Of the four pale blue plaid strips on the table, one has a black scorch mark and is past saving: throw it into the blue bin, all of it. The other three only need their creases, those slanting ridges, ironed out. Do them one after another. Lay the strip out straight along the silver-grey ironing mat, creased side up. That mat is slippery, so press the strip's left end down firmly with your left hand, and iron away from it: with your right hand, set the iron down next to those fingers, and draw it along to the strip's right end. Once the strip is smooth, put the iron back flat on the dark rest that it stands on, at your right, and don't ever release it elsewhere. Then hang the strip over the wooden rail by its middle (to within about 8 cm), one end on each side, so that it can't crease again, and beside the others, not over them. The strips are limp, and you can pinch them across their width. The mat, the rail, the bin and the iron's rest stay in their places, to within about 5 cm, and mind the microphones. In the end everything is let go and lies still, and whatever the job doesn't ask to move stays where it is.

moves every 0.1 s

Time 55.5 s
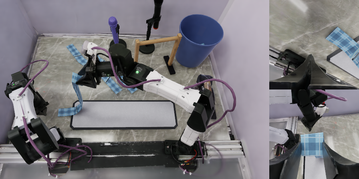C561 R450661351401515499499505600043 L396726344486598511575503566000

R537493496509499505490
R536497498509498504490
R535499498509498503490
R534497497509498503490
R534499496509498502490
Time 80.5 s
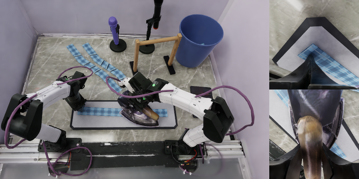C561 R513724350466592521556501583036 L435743355484598511575505566000

R569522481493495485490 L500507501
R567522479492493486490 L499507501
R571522479491492488490 L499507501
R576522477490492488490 L500507501
R578522476489492488490 L499507501
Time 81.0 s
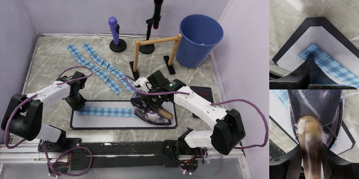C561 R530724351466592520554501584036 L435743355485598511575505566000

R574520474488490489490 L499507501
R567519471487488491490 L499507501
R554507477491488497490 L500507501
R541495482495489504490 L499507500
R534482487495496505490 L499507501
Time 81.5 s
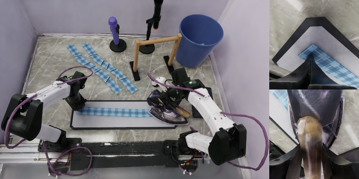C561 R551723352467592520552500585036 L435743355485598511575505566000

R530471491495503505490 L499507501
R531473497494510503490 L499507501
R533479501494515503490 L499507501
R537492503494519502490 L500507501
R539502502491521501490 L499507501
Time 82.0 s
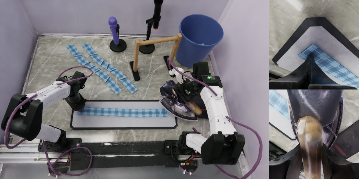C561 R566712357470590532569498572036 L435743355485598511575505566000

R538507502490522501490 L499507501
R538507505491523502490 L499507501
R540505509493525501490 L500507501
R542502513495526501490 L499507501
R543501517497527500490 L499507501
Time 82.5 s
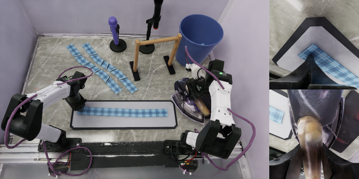C561 R581713361479591536588502548036 L435743355485598511575505566000

R544501519498527500490 L499507501
R544502519498528500490 L499507501
R545502518497528500490 L500507501
R545504518497529500490 L500507501
R544505517497529500490 L499507500
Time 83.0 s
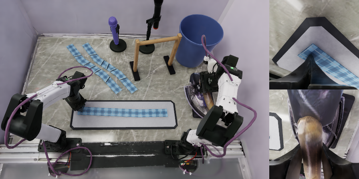C561 R598713369492591541599501517036 L435743355485598511575505566000

R532504511498522499490 L499507501
R523514506498515499490 L499507501
R514520502498509499490 L499507501
R510526500497506501490 L499507501
R508528498496505501490 L499507500
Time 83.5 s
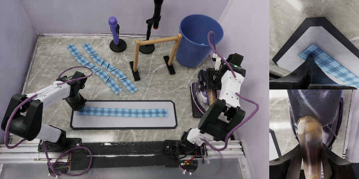C561 R606714374500590544600499502036 L435743355485598511575505566000

R505532494495504501490 L499507501
R502532491495503502490 L499507501
R501530490495502501490 L499507501
R501527490495502501490 L499507501
R502526492496502501490 L499507501
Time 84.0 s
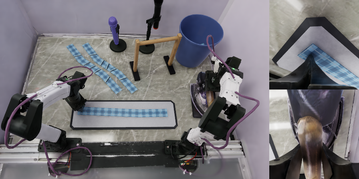C561 R606720374500590543600500501036 L435743355485598511575505566000

R502525493496502501490 L499507500
R502526492496502501490 L500507501
R501524492495502501490 L499507500
R500522490495502501490 L499507501
R500519490495502501490 L499507501
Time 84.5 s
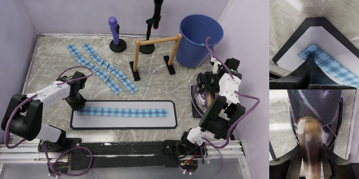C561 R607722375500590544600500501036 L435743355485598511575505566000

R500517490495502501490 L499507500
R500517490495502501490 L500507501
R500516490495502501490 L499507500
R500516490495502501490 L499507500
R499514489495501501490 L499507501
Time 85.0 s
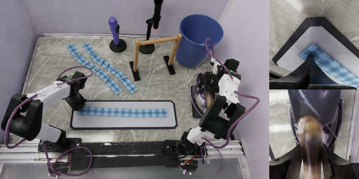C561 R607724375501589545600499500037 L435743355485598511575505566000

R499512488494501501490 L499507501
R498511487493501502490 L499507501
R497510486493500502490 L499507500
R497509486493500502490 L499507500
R496507485493500502490 L499507500
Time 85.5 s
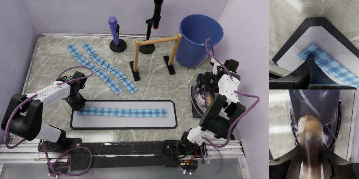C561 R607725376501589546600499499036 L435743355485598511575505566000

R496507485493500502490 L499507500
R496507485493500502490 L499507501
R496507485493500502534 L500507501
R495507486493500502534 L499507500
R495506486493500502532 L499507501
R492506487494498503500 L499507501
R491506489494498503500 L499507500
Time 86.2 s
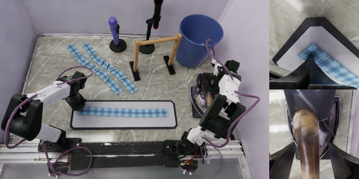C561 R608725374503590543600498498069 L435743355485598511575505566000

R492505492496498503500 L499507500
R494504495497499502500 L499507501
R496493498 L499498501
R497484499 L499489500
R499462501 L494474498
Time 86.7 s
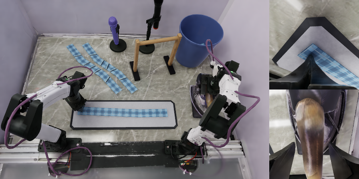C561 R607725371500592539600501498069 L435743355485598510575505566000

R501441504 L488459496
R491438503503497500500 L476458493
R478447497502495501500 L466466488
R462472489500490503500 L457481479
R453489488500486505500 L456488475496503501500
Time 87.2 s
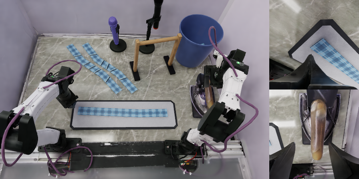C561 R602706372500590543600499504069 L425731355485598515572501569000

R451497490501485505500 L457492474496504500500
R450504490502484506500 L459495473496506500500
R449509491501483506500 L460495474496506500500
R450510492502483506500 L461495475496507500500
R451510494502483506500 L461495476497507500500
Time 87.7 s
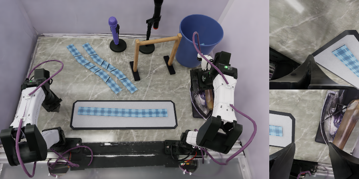C561 R584705367488589543597501524069 L408728348484598512570502571000

R451511494503483506500 L462495477497508499500
R452511496504483506500 L467494480498508499500
R452512498504484507500 L472494484499509499500
R453513500505484507500 L484494491500509499500
R453514501505485507500 L492494497501508500500
